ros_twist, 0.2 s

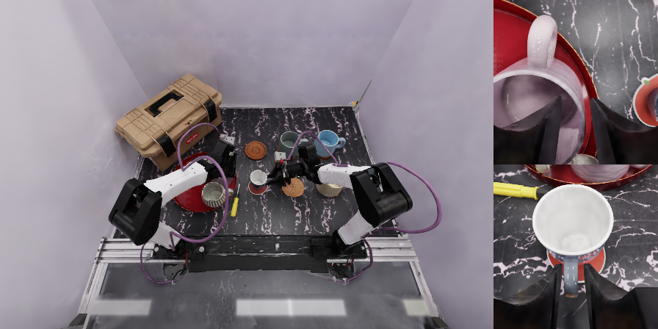R 264 -52 71, -2 94 -33, 100 1 -2, 24. L 310 118 70, 59 -17 -79, -17 -98 9, 28. Camera -126 23 852, 51 2 -86, 0 -100 -3

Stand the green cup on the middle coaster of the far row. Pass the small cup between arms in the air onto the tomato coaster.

right_twist: {linear: {x: -0.002, y: -0.001, z: 0.000}, angular: {x: 0.01, y: 0.02, z: 0.01}}
right_gripper: {position: 0.027}
left_twist: {linear: {x: -0.003, y: 0.000, z: 0.002}, angular: {x: -0.01, y: 0.01, z: 0.02}}
left_gripper: {position: 0.026}
